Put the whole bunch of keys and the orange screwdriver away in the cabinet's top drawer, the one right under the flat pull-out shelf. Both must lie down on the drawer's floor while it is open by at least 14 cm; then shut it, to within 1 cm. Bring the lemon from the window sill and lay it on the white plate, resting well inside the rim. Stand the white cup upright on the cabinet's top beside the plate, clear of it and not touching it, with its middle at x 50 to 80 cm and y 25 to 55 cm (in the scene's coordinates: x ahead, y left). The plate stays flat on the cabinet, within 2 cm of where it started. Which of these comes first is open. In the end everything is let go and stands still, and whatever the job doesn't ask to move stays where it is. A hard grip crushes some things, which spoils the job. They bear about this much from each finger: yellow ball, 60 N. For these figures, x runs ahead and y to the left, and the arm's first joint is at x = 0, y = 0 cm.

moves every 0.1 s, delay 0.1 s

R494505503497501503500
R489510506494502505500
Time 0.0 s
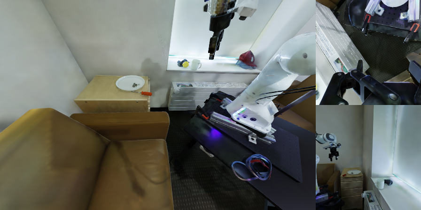C546 R576538378534594509447527419085e652443314

R477520512489503510500
R468528517484504515500
R459537523479506519500
R453544527476507522500
R448548530475509524500
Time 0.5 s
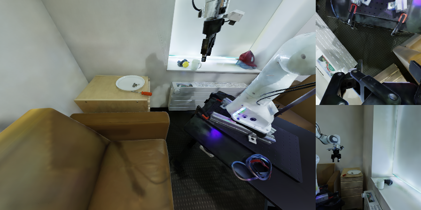C546 R568546382519598493441506419085e647440321

R445550532476509525500
R443552534477510525500
R443553535478511525500
R442556535480512526500
R442558535482512526500
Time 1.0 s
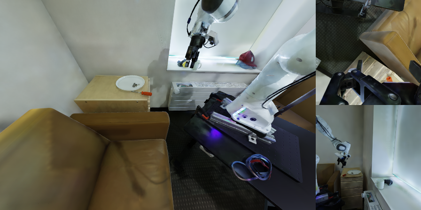C546 R548565391479589461437457435085e627438345

R443561536484513526500
R443563536485514526500
R445565538486515527500
R447566537487516527500
R447565537487517528500
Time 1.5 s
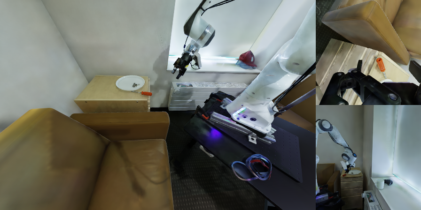C546 R531584399446569452445428457085e606447366

R447565535488518529500
R447566534488519529500
R448567533489520529500
R449568533490521528500
R450568533491523528500
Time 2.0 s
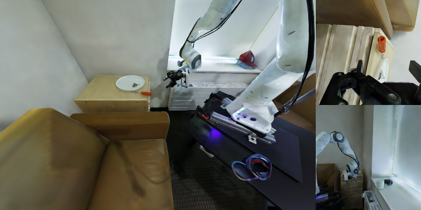C546 R515607408417539461466408482085e592472391

R452566532492523527500
R455563530492523526500
R462555527494520523500
R467547525495518520500
R476533522497513515500
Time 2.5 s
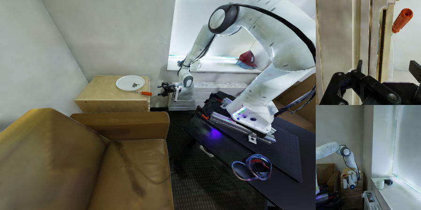C546 R500631416401506485494400499085e590508407

R481521519499510511500
R487510516500506507500
R491502514501504504500
R494498511501503503500
R496497509501503502500
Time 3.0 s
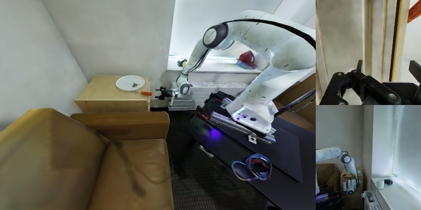C546 R496637419400499491501400501085e591522408

R497497507500502502500
R498498505
R498498504
R499500503
hold
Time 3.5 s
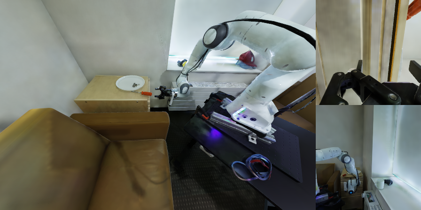C546 R495636420400497493503400501085e591522408

hold
hold
hold
hold
hold
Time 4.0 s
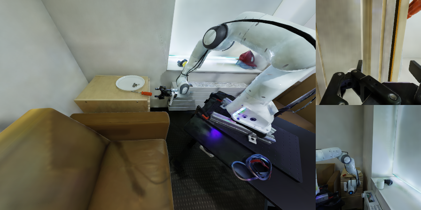C546 R495636421400496493504400501085e591523408

hold
R493499499
R486498498
R479498498
R475499497
R474502496
R473505495501498497500
R476505495501498497500
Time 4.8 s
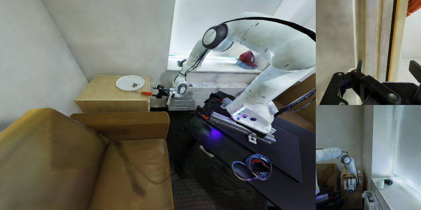C546 R488633421400494494506400500085e590524407

R478506496500498496500
R481506497500499496500
R482505497499499496500
R487506497499499496500
R491506497499499496500
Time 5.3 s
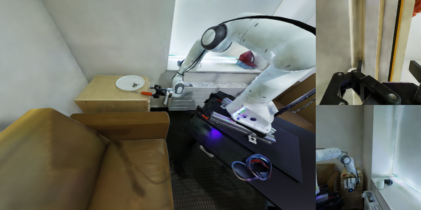C546 R482632420400494494506400499085e587524406

R495502498499498496500
R497496498499498497500
R497492498499498497500
R497488498499498497500
R497488498499498497500
R497488498499498497500
R498489497499498497500
